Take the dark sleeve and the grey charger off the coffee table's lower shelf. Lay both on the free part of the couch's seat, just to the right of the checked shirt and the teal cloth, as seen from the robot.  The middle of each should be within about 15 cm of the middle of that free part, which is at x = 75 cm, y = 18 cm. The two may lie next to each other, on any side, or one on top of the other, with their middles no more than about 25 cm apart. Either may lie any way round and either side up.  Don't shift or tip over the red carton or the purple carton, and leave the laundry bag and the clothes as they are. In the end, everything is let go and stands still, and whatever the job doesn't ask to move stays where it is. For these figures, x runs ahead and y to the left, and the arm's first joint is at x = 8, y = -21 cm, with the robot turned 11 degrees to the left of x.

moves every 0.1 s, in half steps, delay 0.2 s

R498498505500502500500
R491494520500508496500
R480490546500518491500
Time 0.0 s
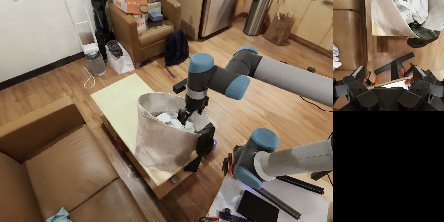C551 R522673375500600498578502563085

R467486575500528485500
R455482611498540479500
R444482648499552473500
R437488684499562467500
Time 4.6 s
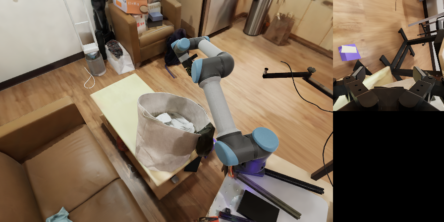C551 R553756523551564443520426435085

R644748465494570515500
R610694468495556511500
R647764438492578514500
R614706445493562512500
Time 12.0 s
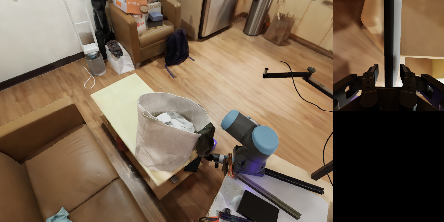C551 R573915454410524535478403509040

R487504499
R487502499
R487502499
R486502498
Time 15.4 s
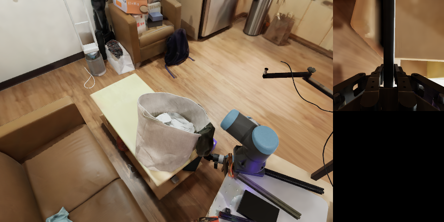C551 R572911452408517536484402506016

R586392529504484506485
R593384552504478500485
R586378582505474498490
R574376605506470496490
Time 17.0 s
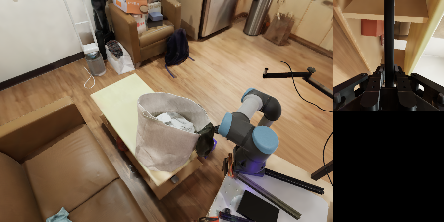C551 R589866490401514506485401491016

R475394636510482493490
R478414609507486494490
R471404612507486494490
R465398614507486494490
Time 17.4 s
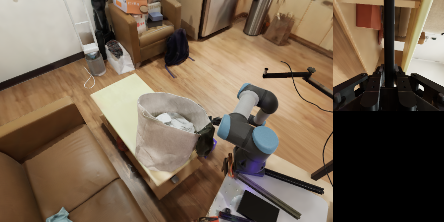C551 R587855504401516500484402487016

R454382620506484496490
R462404597506488496490
R455394598505488498490
R445388596505488498490
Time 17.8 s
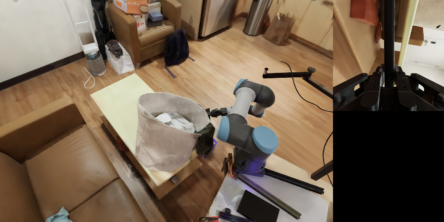C551 R584846515402518495483403484016

R434374600503486497490
R445396581503490499490
R437388579503490499490
R431382581503490499490
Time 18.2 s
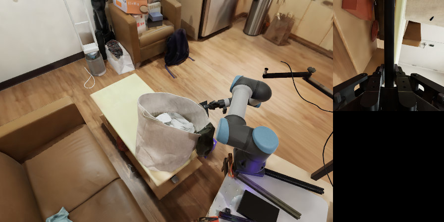C551 R577832527402519489483403481016

R421368585503490499490
R435392568503492499490
R430384570503492499490
R426376570503492499490
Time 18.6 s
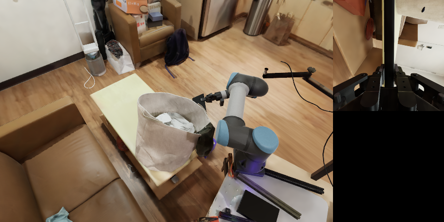C551 R569820536403519485484403480016

R417364575503492499490
R433388562503494499490
R429380563503494499490
R424372563503492499490
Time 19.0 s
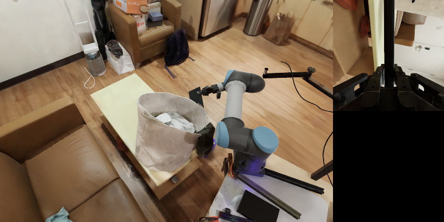C551 R561807544404520482484404479016

R416358566504492500490
R433382553504494500490
R428374554504494500490
R425366552505496498490
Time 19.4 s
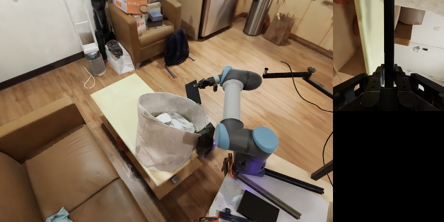C551 R553793551404520479485404478016

R419352556505494498490
R432378545
R431368542505496498490
R430358539505496498490
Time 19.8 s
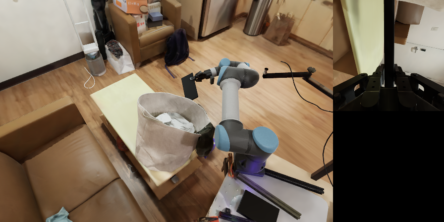C551 R544779556405521477485404476016

R445384530
R459412524
R476442516
R484464511
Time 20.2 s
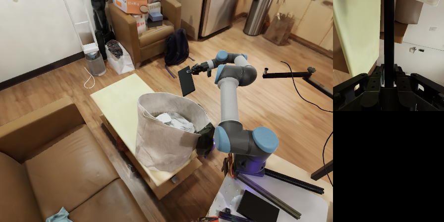C551 R537765561405522476484405474016

R490474507
R493480506
R496484505
R497490503
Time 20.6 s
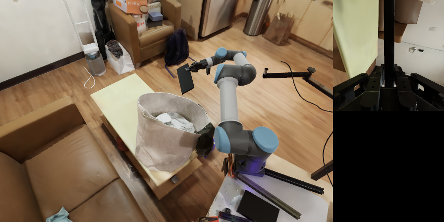C551 R535761562406522476484405474016

R499494502
hold
hold
R500504500
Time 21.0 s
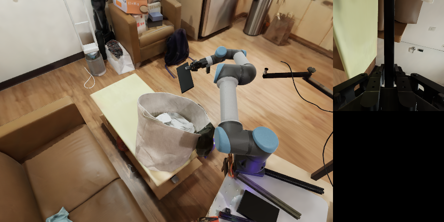C551 R534759562406522476484405473016

R500504500
R501504498
R501506498
R501506498
R501506498
R501506498
R501506498
R501506498
R501506498
R501506498
R501504498
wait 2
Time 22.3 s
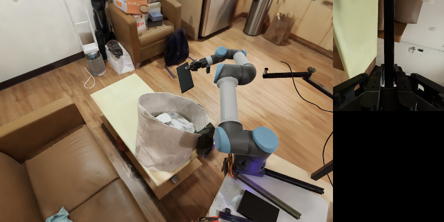C551 R534759562406522476484405473016

hold
R496498500
R478486501500502504490
R452470505499504506490
R416450507501506512490
R379424508502510516490
R344398508502512521490
R312374505502516525490
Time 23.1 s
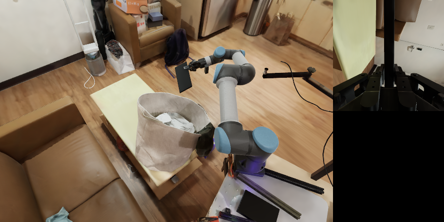C551 R531758562405521477486405474016

R285352502501518529490
R328378499500514524490
R311364493499516526490
R293352483499518528490
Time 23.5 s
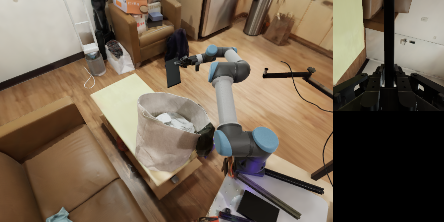C551 R512748563402512482493404474016

R333376488501516522490
R307356476499518526490
R288342466499522528490
R328368468498518523490
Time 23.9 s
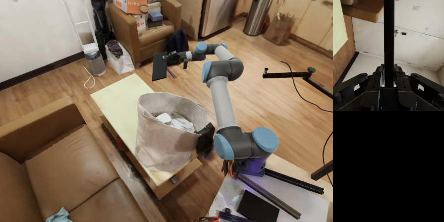C551 R487732562400500490502403476016

R305350456496522524490
R290338440495526526490
R331366447495522522490
R314352431494524524490
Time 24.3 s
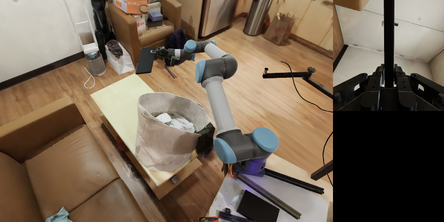C551 R465717558401490499510403477016

R306344415491528525490
R345372430494522519490
R334362411493526521490
R330356395490530522490
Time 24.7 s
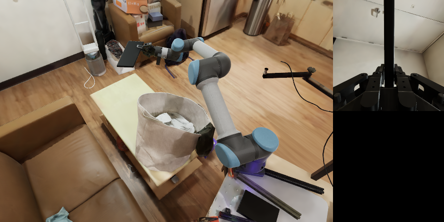C551 R442701550402481509517404478016

R367382411492524518490
R361374393490528518490
R362372376488530517490
R360366356486534518490
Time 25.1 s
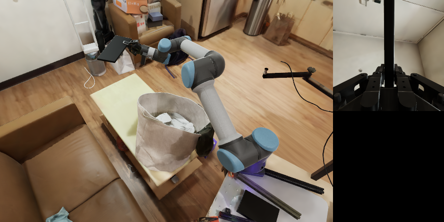C551 R423688540406473521522405480016

R365366336484538517490
R378372324485538515490
R398380320484538512490
R418392320484538511490
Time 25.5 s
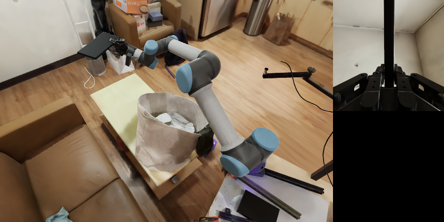C551 R406674525412469535526405482016

R438402324486536507490
R454412331487534505490
R470422340488530503490
R481432354488528503490
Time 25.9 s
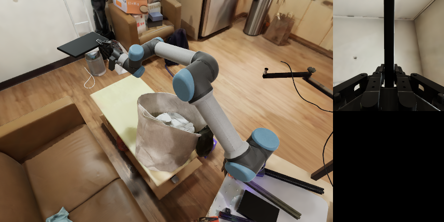C551 R395663504420469551527405485016

R492442370490524502490
R498450390490520502490
R502456411493516501490
R503464434496512500490
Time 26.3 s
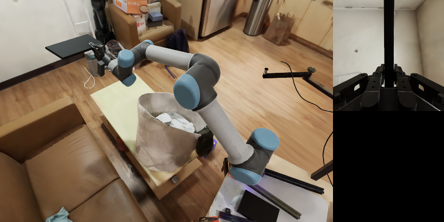C551 R392658488426471561526404487016

R504470456497508501490
R503474473
R503476484
R502478490
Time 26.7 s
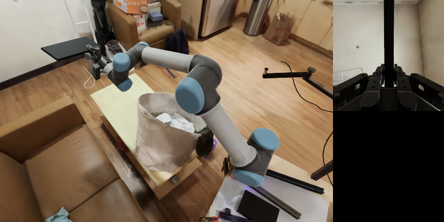C551 R392655478430474567525404488016

R501478492
R501478492
R501480494
R502484496
